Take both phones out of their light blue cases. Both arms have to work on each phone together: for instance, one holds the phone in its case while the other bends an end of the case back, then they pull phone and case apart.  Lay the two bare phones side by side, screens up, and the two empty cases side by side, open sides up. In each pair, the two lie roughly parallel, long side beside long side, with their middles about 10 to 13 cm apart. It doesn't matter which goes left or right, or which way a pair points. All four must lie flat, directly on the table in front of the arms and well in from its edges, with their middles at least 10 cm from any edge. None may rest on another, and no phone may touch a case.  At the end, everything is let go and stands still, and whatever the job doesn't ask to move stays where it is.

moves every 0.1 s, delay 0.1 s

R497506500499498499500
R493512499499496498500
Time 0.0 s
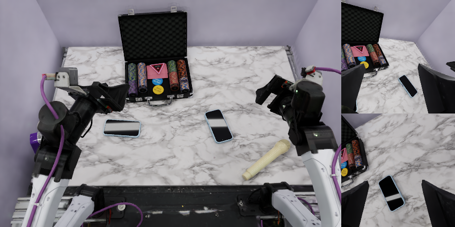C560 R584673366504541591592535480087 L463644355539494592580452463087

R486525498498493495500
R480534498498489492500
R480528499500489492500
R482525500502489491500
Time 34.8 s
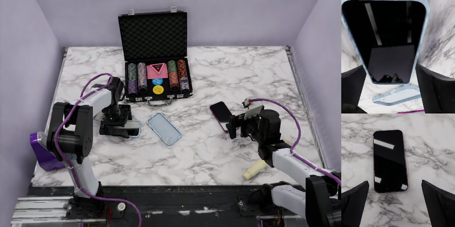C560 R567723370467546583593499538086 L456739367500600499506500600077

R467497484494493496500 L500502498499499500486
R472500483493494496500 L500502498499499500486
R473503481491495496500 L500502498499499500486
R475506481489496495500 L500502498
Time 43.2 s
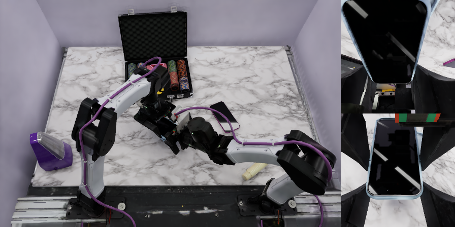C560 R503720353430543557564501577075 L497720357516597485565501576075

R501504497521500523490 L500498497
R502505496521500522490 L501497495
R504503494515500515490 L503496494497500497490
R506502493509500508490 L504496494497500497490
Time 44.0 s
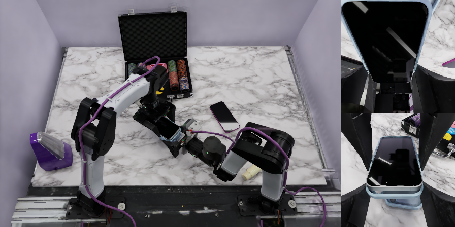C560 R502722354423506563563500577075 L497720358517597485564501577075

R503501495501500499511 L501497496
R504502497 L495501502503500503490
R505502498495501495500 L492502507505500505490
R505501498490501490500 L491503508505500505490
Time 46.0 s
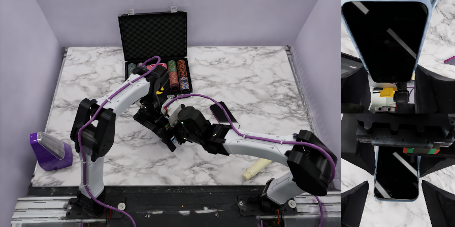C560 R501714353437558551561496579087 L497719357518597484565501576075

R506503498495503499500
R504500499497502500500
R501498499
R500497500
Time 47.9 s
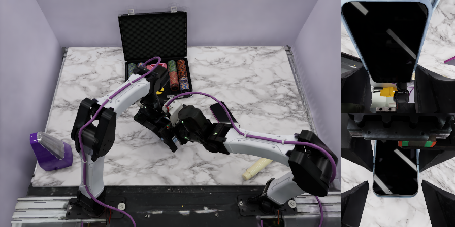C560 R502714352439561550563499577087 L497719356518597483565501576075

hold
R502501499
R502502499
R502502499
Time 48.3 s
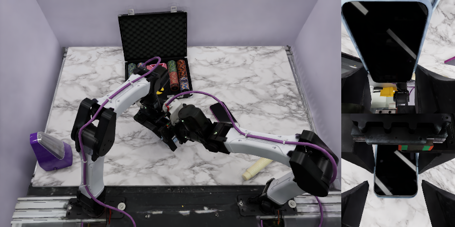C560 R502713353439561551563499577087 L497719357518597483565501576075

R502502499
R502503499
R502502499
R502502499
R501502500
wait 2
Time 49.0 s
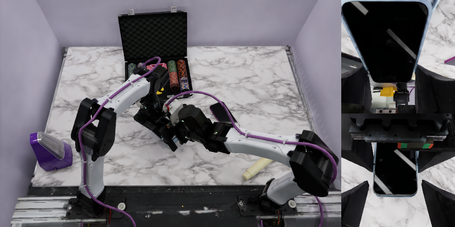C560 R503713352439561550563499577087 L497719357518597483565501576075

hold
R500500500500500500470
R500501500500500500470
R500500500500500500478
R500500500500500500486
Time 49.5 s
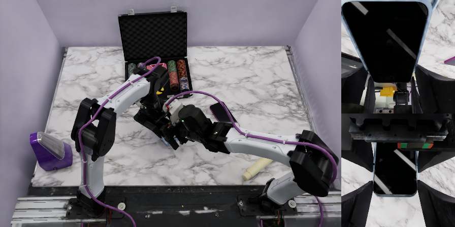C560 R503713352439561550563499577071 L497719357518597483565501576075

R500500500500500500486
R500500500500500500486
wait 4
R499498500499500498490
R498495501497500496490
R497492502496500495490
R495491503495500495490 L498501501
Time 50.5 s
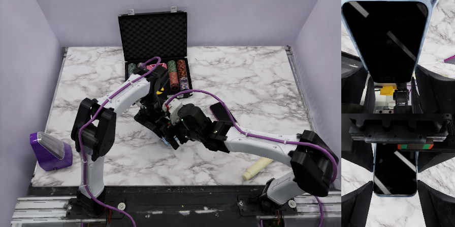C560 R503713352441564549563499578071 L498719356519597482565501576075

R493491504495500495490 L497503501
R491490504495500495490 L496503501
R492492504497500498490 L496503500
R493493503 L496503501
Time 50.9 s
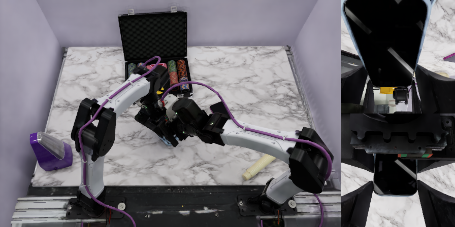C560 R503710353446571546563498578071 L498718356520596482565500576075

R494497502 L497503500
R496500501 L499502499
R496500501 L499501499
R496500501 L499502499
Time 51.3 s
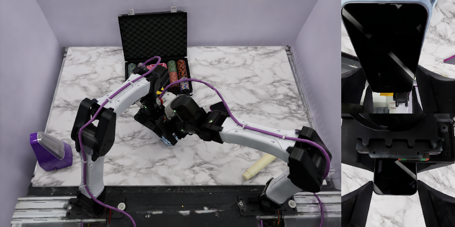C560 R502709353446571545563498578071 L498719357518597483565501576075

R496501501 L500501499
R497501501 L500501498
R497501501 L501501498
R497501501 L501501498
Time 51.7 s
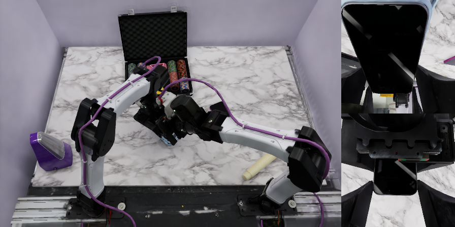C560 R502709353445571545563498578071 L497719357518597484565501576075

R498500501
R498499501
R499499501
R499498501
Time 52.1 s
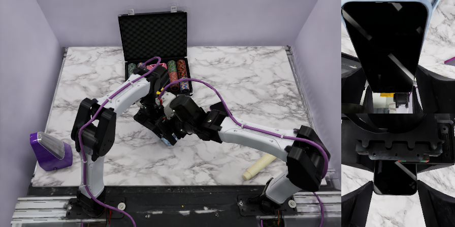C560 R501710353446571545563499578072 L497719357517597483565501576075

R499498501
R499498501
R499498501
hold
R499498501
hold
R502497498 L499500501
R505495495 L498501502
R514492488 L495502504
R523488480 L493503506
R533484473 L489505509
R539484468 L486507511
R541489466 L485509510
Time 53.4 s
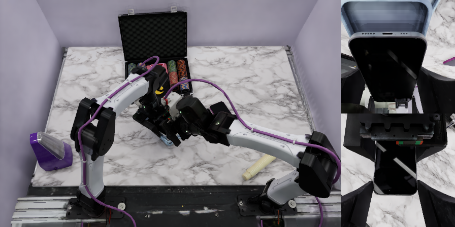C560 R506705350443568546563500577072 L496720358518597484565501576075

R542495465498500496490 L484511507500502501490
R543509472499503496490 L480514497502504503490
R543518481500506496490 L476516489504506505490
R542532496503512498490 L472515480507508508490
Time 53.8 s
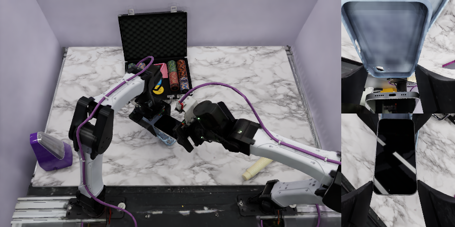C560 R515699342440565546563502578072 L492723358518597483565501576075

R541538512507517500490 L469508478510509509490
R532534517508516502490 L475501486513509507490
R528529523510516505490 L478502489513509506490
R523523527512516508490 L479506490512509507490
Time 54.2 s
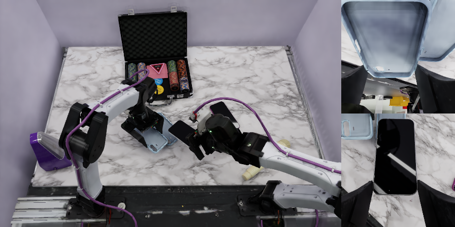C560 R526711342447566554571499571072 L483727350510598485569504572075

R521519527513516509490 L481509489511508507490
R523522527513517508490 L485509492509507506490
R522521527514517509490 L489510497509506504490
R521519526513516509490 L492509501508505503490
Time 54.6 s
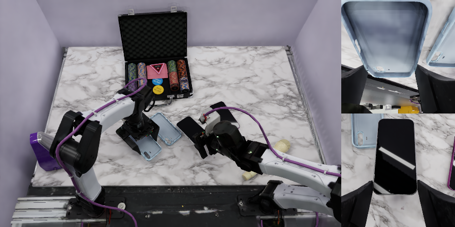C560 R532720348452558566580498560072 L478731344504599490573504569075

R521522525512515508490 L495512503507504503490
R519523523512514507490 L498513505506504502490
R514521518511511506490 L499515507505503502490
R510518513509508505490 L499517507505503501490
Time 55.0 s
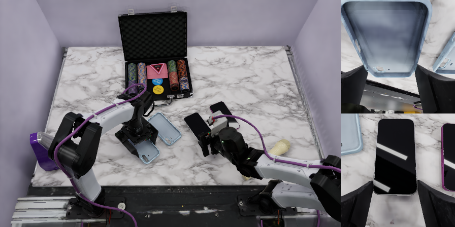C560 R538729354458550576587498550072 L477735343503600493574503568075

R506511510508506505490 L498515506504503502490
R504508508507505505490 L498514504503503502490
R506507504505504503490 L498511504502502503490
R507507502504504501490 L498510504501502503490
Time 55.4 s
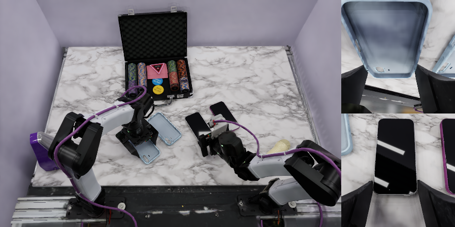C560 R538735356459545579588499547072 L477737343504600495574500567075

R509506499502503500490 L498509503501502503514
R510505499501503499490 L498508503501502503512
R510504497501503499516 L498507503501502503511
R510504497501503499516 L497506502501502503500
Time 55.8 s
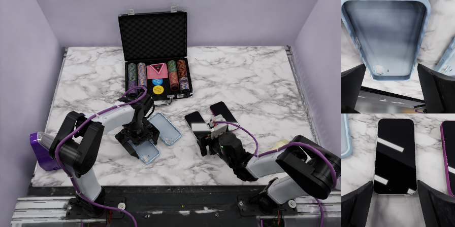C560 R537735357458542580589500546072 L477738344504600496574500567086

R510506496500503498514 L497505501501501503500
R512511494498503497500 L497502501
R512514493497502496500 L498496500
R509511494497501496500 L498490500
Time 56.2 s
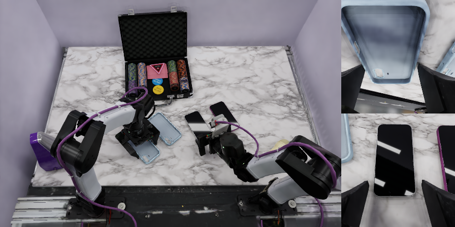C560 R538734358459540582589500545086 L477739344502600496575501566086

R505503497498501497500 L497477500
R503495499 L497464501
R502484499 L491448500
R500472500 L486438499
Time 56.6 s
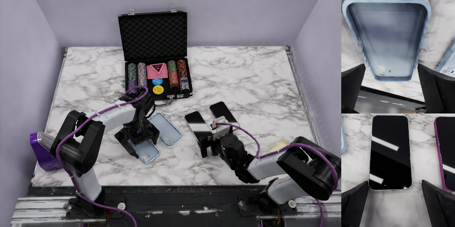C560 R540735356461542582590499544086 L476736344501600496575502566086

R505463500 L475436493
R510460499 L466439489
R522467496496499497500 L467452487
R527477492494498495500 L474464488497501501500
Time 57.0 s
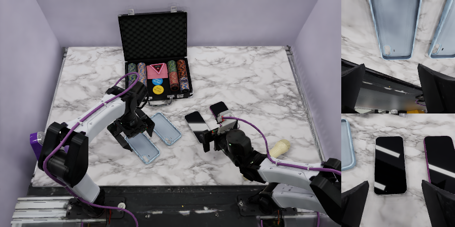C560 R542721358461536585591501541086 L471720345502600499575499566086

R525488490493496493500 L483475489497501501500
R519493488493494493500 L489482492
R513495488493492493500 L493485496
R510493490495492495500 L496486499
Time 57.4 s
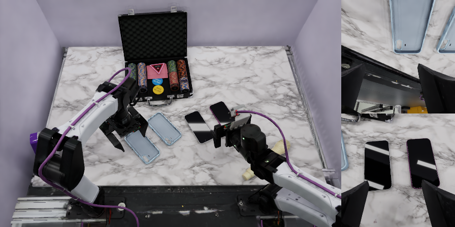C560 R551714358465538586593501537086 L467716342500600496576503565086

R507491492496493496500 L497486501
R504490493497493497500 L497486502502499498500
R501491494498493498500 L497486502502499498500
R501490495499493498500 L498488501
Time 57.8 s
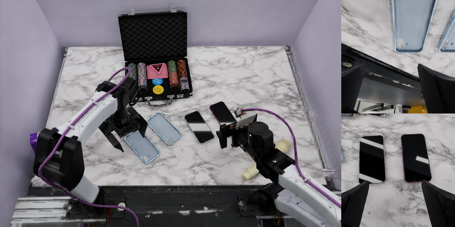C560 R556712356465541584592500538086 L466715342500600495576503565086

R501489495499493498500 L499492499
R501487496500494499500 L501497498
R500486497500494499500
R498488497500494499500
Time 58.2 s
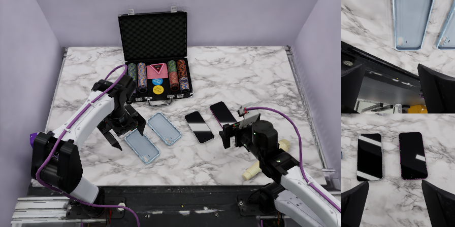C560 R558711356465542584592500539086 L465712342501600497576501565086

R496490497500494499500 L502501501
R494492497500494499500 L502501501
R494491498501495499500 L501501501
R494491499501495499500
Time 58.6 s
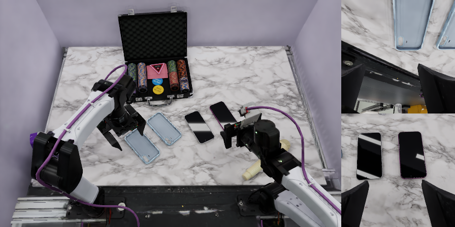C560 R559711355465543583592500539086 L465712342501600497576501565086

R494490499501495500500
R495491499501496500500
R496495499501497500500
R498500499
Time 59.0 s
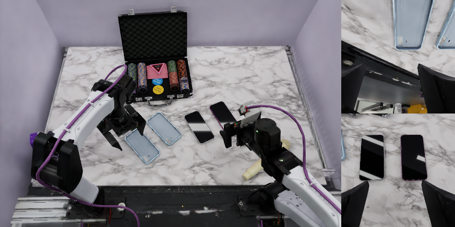C560 R558709355462542582591500542086 L465712342502600497576501565086

hold
hold
hold
hold
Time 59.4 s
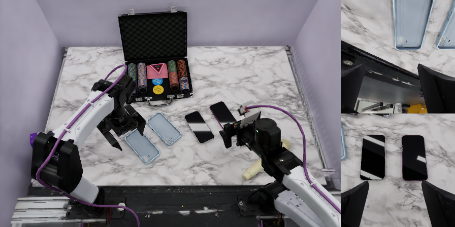C560 R557708355461542582590499543086 L465712342502600497576501565086

hold
hold
hold
hold
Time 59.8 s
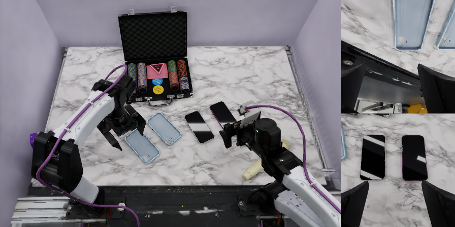C560 R557708355461542582590499543086 L465712342501600496576501565086

hold
hold
hold
hold
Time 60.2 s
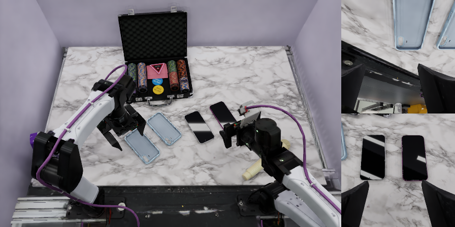C560 R557708355461542582590499543086 L465712342501600496576501565086

hold
hold
hold
hold
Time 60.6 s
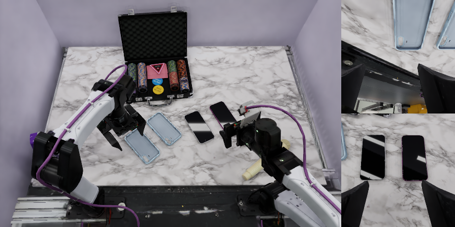C560 R557708355461542582590499543086 L465712342501600496576501565086

done
